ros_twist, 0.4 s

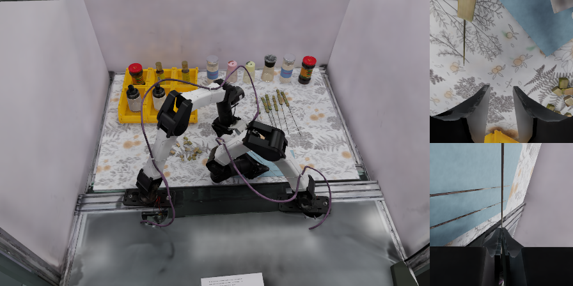R 135 -156 46, 54 -72 -43, 27 -34 90, 1. L 291 23 64, -20 -16 -97, -79 61 6, 28. Camera -593 17 1155, 61 3 -79, 4 -100 0

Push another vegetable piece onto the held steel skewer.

right_twist: {linear: {x: 0.000, y: 0.000, z: 0.000}, angular: {x: 0.00, y: 0.00, z: 0.00}}
right_gripper: {position: 0.000}
left_twist: {linear: {x: -0.079, y: 0.204, z: -0.035}, angular: {x: -0.02, y: 0.00, z: 0.83}}
left_gripper: {position: 0.029}
